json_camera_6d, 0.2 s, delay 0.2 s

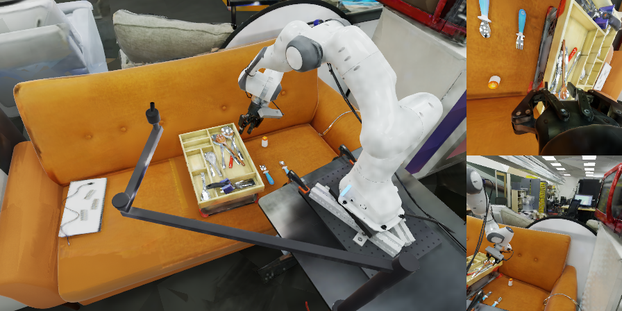R 58 -117 1461, -38 77 51, -76 6 -65, 51. Camera 1265, 0 -63 -78
{"arm": {"position": [0.058, -0.117, 1.461], "rotation": [0.535, 0.632, -0.560, -0.755, 0.062, -0.652], "gripper": 0.051}}

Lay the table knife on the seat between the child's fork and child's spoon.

{"arm": {"position": [0.020, -0.097, 1.434], "rotation": [0.372, 0.676, -0.637, -0.898, 0.087, -0.431], "gripper": 0.052}}
